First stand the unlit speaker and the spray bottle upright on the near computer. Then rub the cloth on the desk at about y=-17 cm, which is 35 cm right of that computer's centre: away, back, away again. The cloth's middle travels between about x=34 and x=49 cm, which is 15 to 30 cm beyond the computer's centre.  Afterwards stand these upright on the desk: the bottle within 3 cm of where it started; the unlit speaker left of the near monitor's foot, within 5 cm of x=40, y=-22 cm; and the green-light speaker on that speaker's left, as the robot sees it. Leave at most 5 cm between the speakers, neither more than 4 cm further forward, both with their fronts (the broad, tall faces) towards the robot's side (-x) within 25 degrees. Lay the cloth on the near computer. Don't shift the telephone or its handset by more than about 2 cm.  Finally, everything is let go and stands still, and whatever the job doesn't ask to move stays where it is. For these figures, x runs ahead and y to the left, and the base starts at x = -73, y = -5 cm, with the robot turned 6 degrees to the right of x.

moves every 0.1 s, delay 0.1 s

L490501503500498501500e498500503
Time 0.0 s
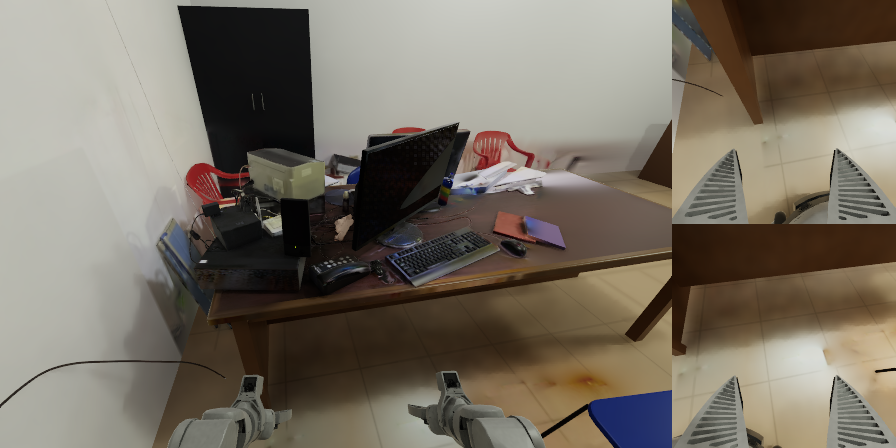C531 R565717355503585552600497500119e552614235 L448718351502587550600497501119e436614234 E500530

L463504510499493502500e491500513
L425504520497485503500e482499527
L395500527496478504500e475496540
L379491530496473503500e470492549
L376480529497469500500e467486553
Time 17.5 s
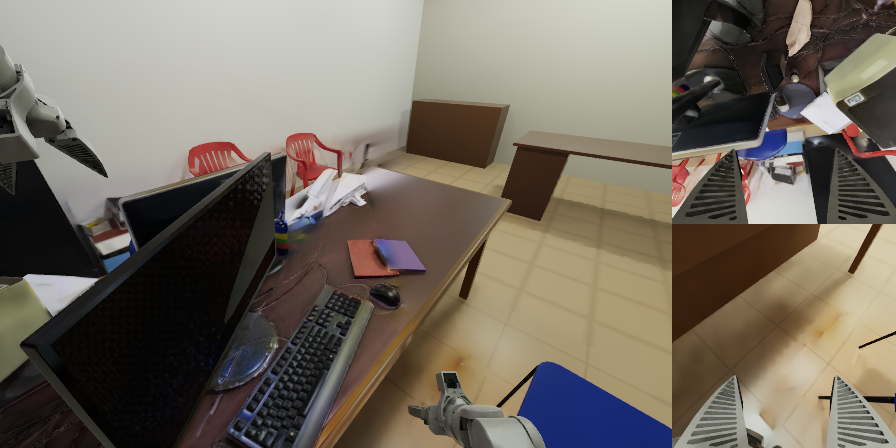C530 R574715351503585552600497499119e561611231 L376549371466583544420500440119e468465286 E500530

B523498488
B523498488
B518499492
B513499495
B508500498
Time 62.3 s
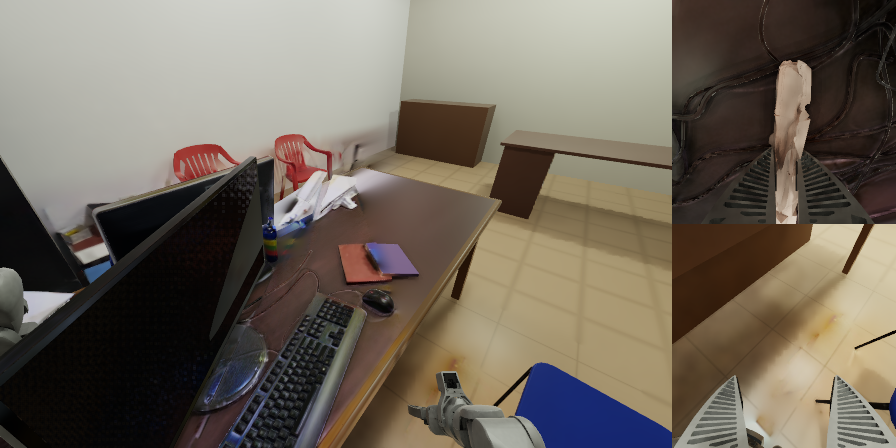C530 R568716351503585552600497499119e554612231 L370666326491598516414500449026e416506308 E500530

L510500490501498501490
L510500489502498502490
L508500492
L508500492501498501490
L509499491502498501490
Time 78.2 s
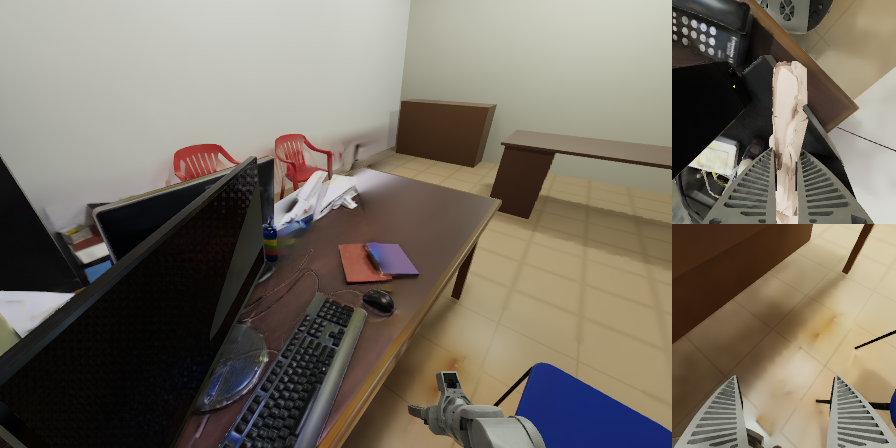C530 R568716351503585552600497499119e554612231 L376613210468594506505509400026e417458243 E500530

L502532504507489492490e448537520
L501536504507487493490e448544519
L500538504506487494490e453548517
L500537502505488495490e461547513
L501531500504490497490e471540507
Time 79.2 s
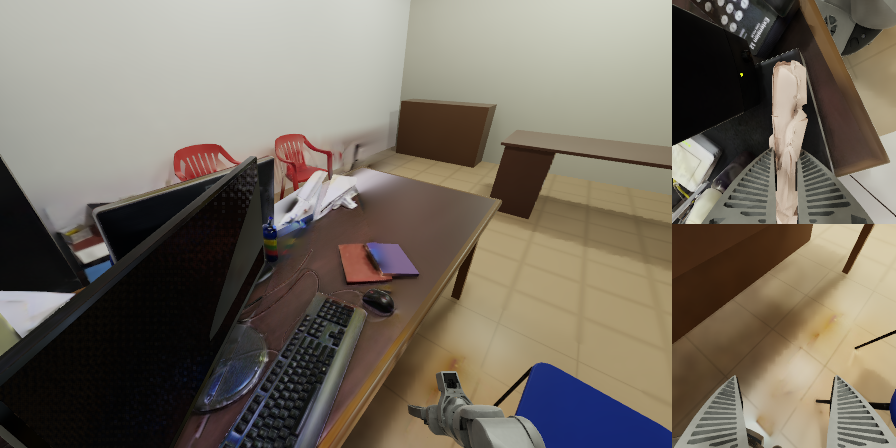C530 R568716351503585552600497499119e554612231 L373635213476596514534522409026e388485253 E500530

hold
L500501500
L500502500
L501503500
L500503500
L499503500
L499503500
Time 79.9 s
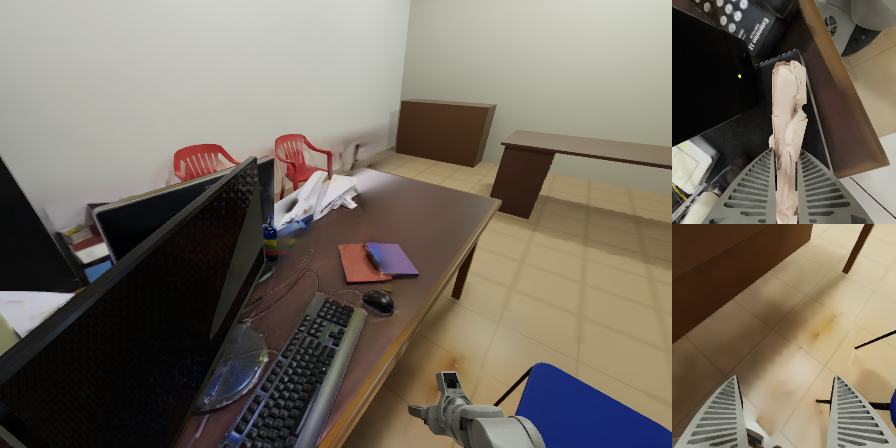C530 R568716351503585552600497499119e554612231 L373636213476596514535522409026e387486253 E500530

L500503500e500498493
L499503500e500498493
L500502500
L500502499
L501503498
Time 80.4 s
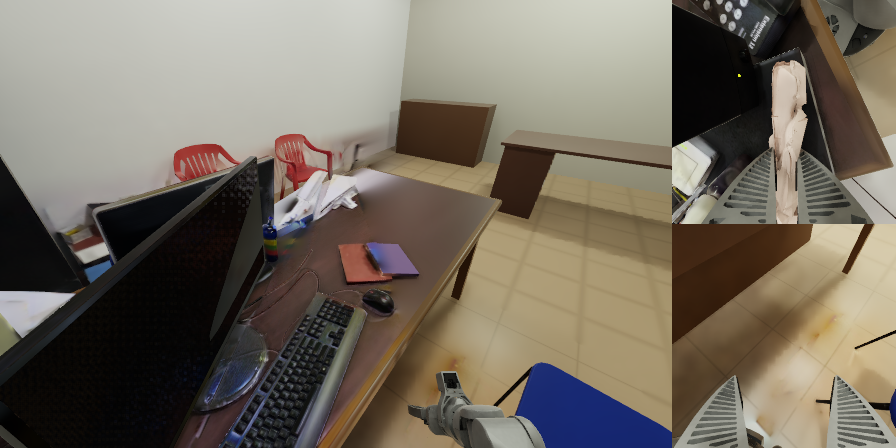C530 R568716351503585552600497499119e554612231 L373637213476596514535523409026e387486251 E500530

L501503498
L500503497
L500502497499500500540
L500501498499500500540
L500500498500500500540
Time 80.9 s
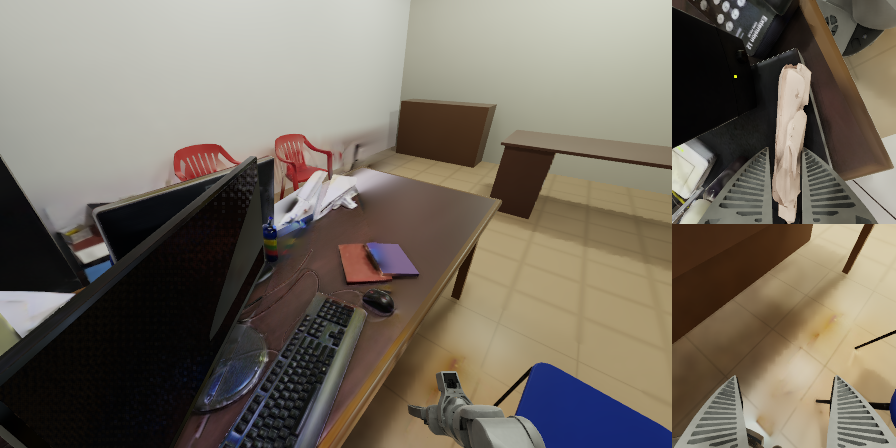C530 R568716351503585552600497499119e554612231 L374638213476596514534522409049e387487250 E500530

L499500499500500500521
L500500499500500500511
hold
hold
hold
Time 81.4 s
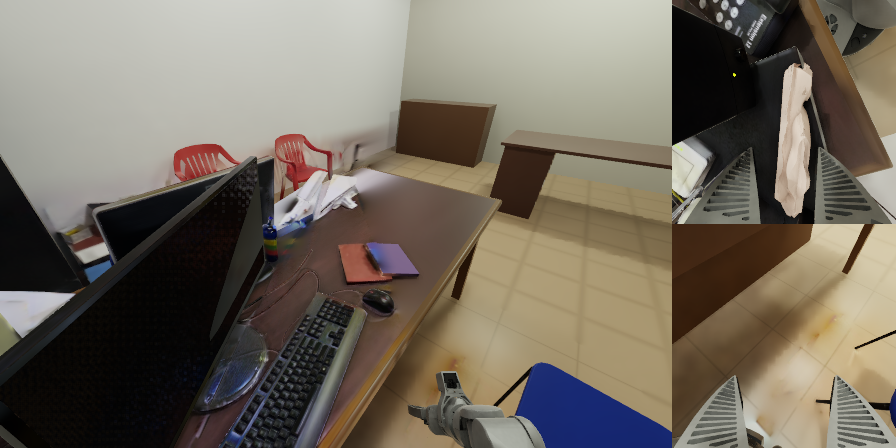C530 R568716351503585552600497499119e554612231 L373638213476596514535522409079e387486250 E500530

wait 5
L497494500500502501500e502496500
L492478498500508503500e508487501
L487460498501513505500e514478503
L487451497501516506500e519473504
L493453497501514505500e520475505
L496467499500509503500e515482504
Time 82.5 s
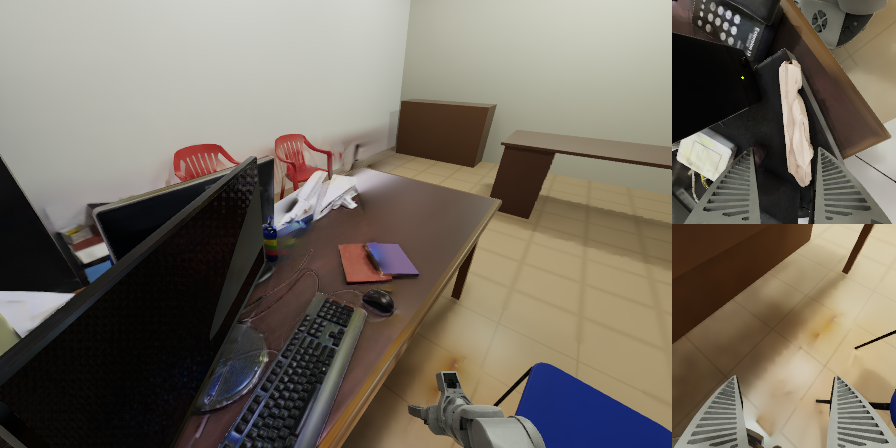C530 R568716351503585552600497499119e554612231 L372624211475595520516525404079e392479250 E500530

L496485500500504502500e508491503
L497495501
L498499501
L499499501
L499499501
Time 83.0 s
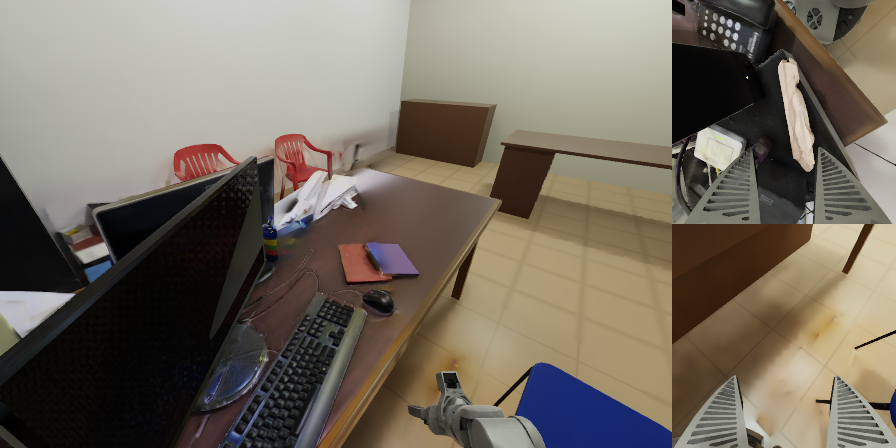C530 R568716351503585552600497499119e554612231 L371618211474594522510525404079e395475252 E500530

L499499501
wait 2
L497498503498504500500e502498505
L490493508494515501500e507496516
L481488513489528503500e513494528
L474483516486536505500e517493536
L472482519485538506500e520495539
L475485519486533505500e519498536
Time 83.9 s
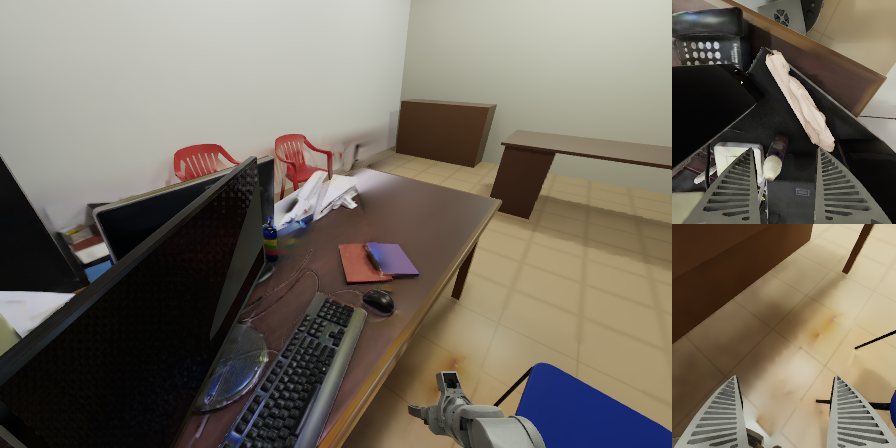C530 R568716351503585552600497499119e554612231 L365614219480596519468511406079e400473262 E500530

L482489513491522504500e513500525
L490494503496509502500e506500511
L496498499
hold
hold
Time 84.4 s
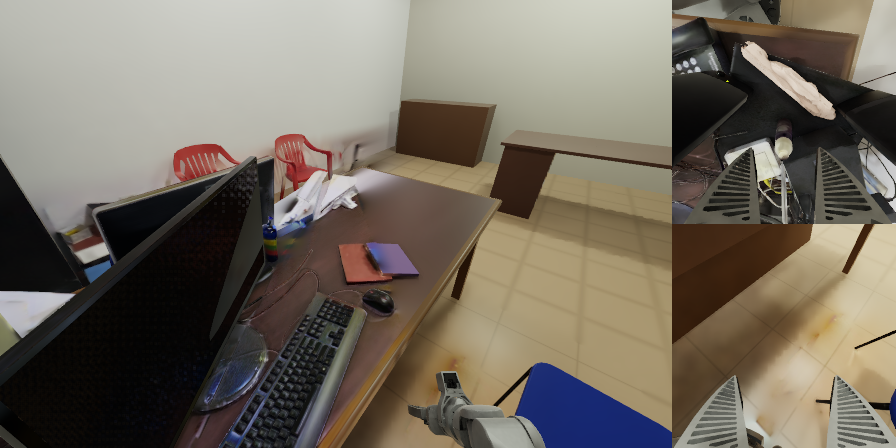C530 R568716351503585552600497499119e554612231 L360610224480597514444501417079e404473270 E500530

hold
L499506500499500500495
L497512501499500500495
L497515501500500500495
L496515502
L497510502
L497510502
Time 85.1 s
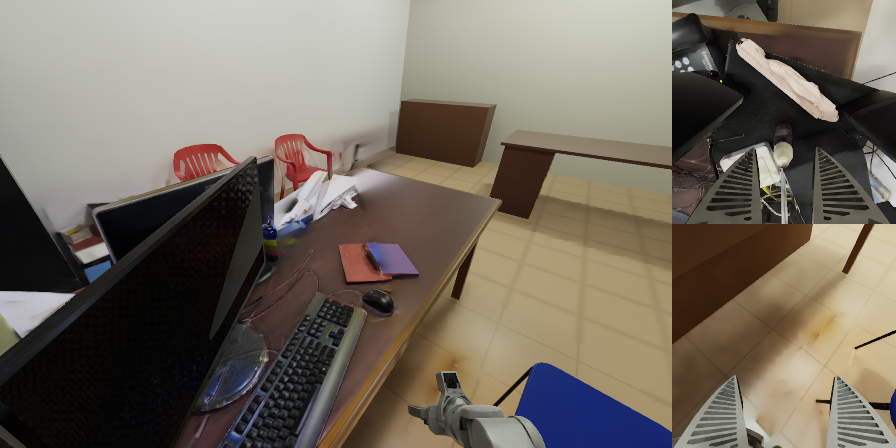C530 R568716351503585552600497499119e554612231 L359616225480597514444500417073e401475269 E500530

L496513502
L496515502
L496515502
L497510502
L497510502
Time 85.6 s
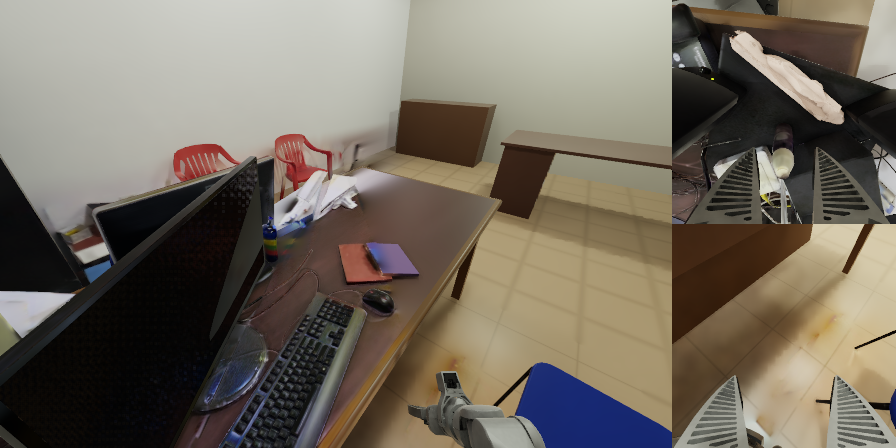C530 R568716351503585552600497499119e554612231 L358622225480597514444500417073e398478268 E500530

L496512502
L496514502
L497513502
L497511502
L497510502
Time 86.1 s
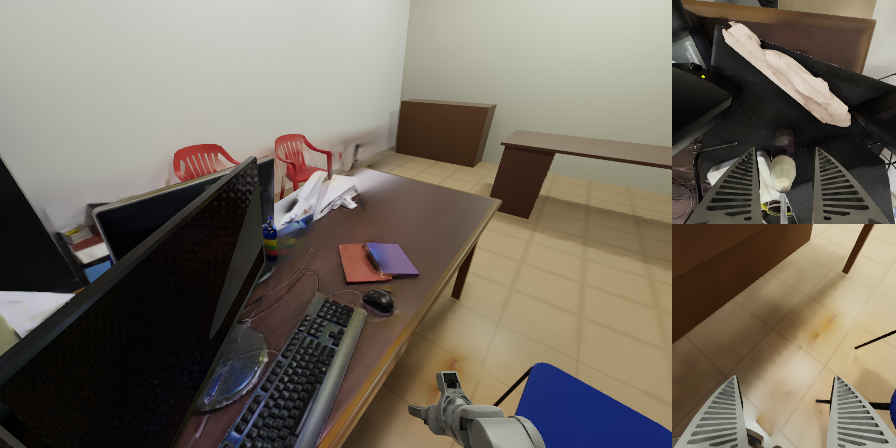C530 R568716351503585552600497499119e554612231 L357627226480597514444500417073e395481266 E500530

L497509502
L497509501
L497508501
L497507502
L497507502
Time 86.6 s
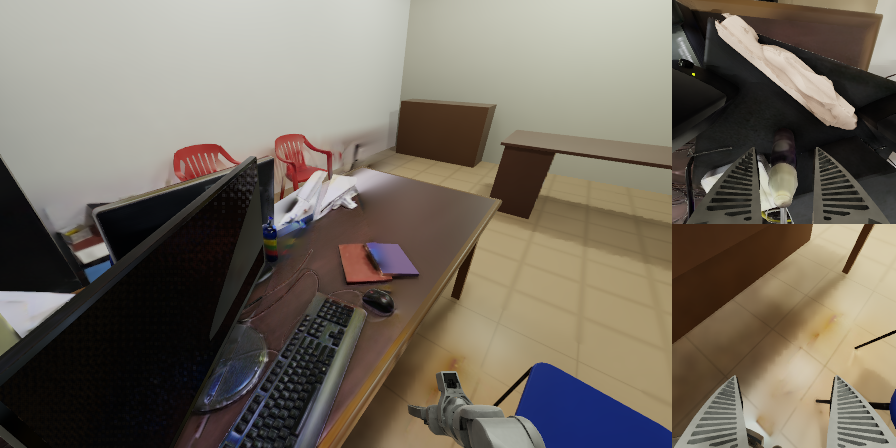C530 R568716351503585552600497499119e554612231 L356631227480597514444500417073e393483265 E500530

L497506501
L498505501
L498505501
L498504501
L498502501500499501495
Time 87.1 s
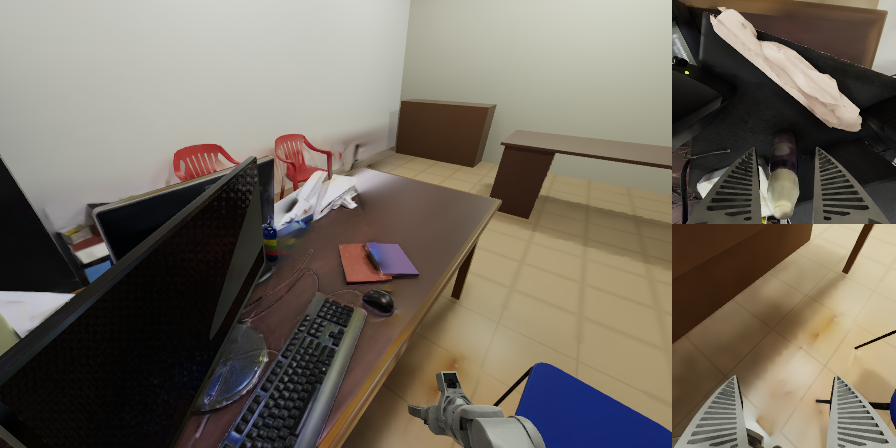C530 R568716351503585552600497499119e554612231 L356634227481597514444500417073e391485264 E500530

L498500501500499501495
L499500501500500500490
L498500501500500500490
L499500500500500500490
L500500500500500500490
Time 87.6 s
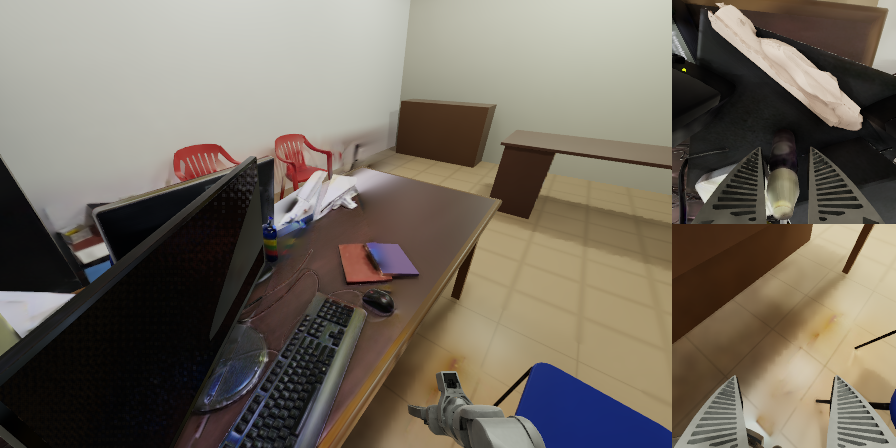C530 R568716351503585552600497499119e554612231 L355634227480597513444500417058e391485264 E500530

L500500500500500500490
L500500500500500500490
L500500500500500500490
L500500500500500500490
L500500500500500500490
